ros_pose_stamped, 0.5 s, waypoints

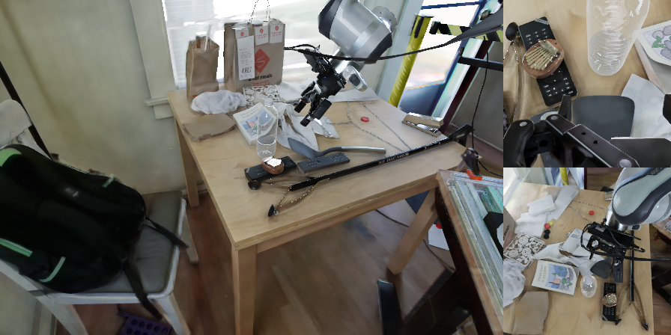R 319 525 138, -21 53 -82, 95 32 -3, 87. Camera -466 484 571, 75 18 -63, 25 -97 2
pose: {position: {x: 0.3192, y: 0.5249, z: 0.1376}, orientation: {x: -0.559, y: -0.774, z: -0.161, w: 0.249}}
gripper: {position: 0.0875}

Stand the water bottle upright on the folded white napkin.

pose: {position: {x: 0.2934, y: 0.6134, z: 0.1407}, orientation: {x: -0.552, y: -0.778, z: -0.174, w: 0.243}}
gripper: {position: 0.0878}
